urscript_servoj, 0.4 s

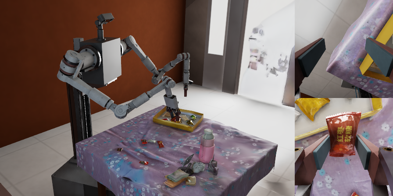R joints 149 -94 -127 -68 42 99 -19, 531 19 103, 14 31 -94, 89 -45 -1, 40. L joints -121 -68 116 -107 -38 124 -50, 509 416 142, 0 1 -100, 23 -97 -1, 67. Camera 949 -1676 884, -32 88 -34, 94 34 0
servoj([2.6057, -1.6428, -2.2241, -1.1794, 0.7265, 1.7289, -0.3397]) # right
rq_move(124) # right
servoj([-2.1190, -1.1916, 2.0299, -1.8726, -0.6558, 2.1568, -0.8730]) # left
rq_move(38) # left

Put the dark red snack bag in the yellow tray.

servoj([2.6655, -1.7849, -2.2291, -0.8168, 0.7556, 1.4818, -0.7121]) # right
rq_move(137) # right
rq_move(34) # left
